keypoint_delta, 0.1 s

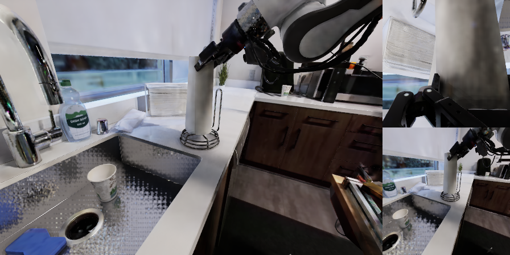R 43 18 571, -60 65 47, -61 0 -79, 81. Camera 299, 2 39 92, 100 -4 0

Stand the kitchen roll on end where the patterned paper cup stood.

R500458498487500485512500517
